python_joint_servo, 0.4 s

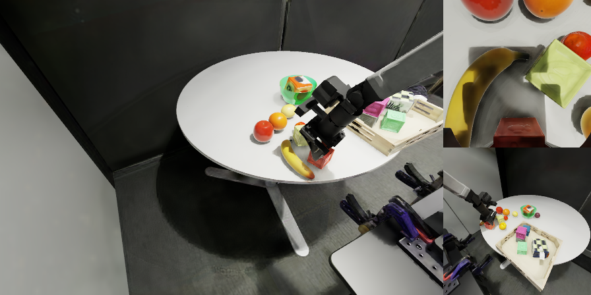R joints 12 112 57 -13 -2 -5, 352 75 36, 35 11 -93, 30 -95 0, 50. Camera 37 514 559, 67 -23 -71, -40 -91 -8
arm.servo_j([0.202, 1.962, 1.002, -0.236, -0.042, -0.094])
arm.gripper.move(0.050)

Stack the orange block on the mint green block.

arm.servo_j([0.146, 1.789, 1.084, -0.367, -0.070, -0.175])
arm.gripper.move(0.008)
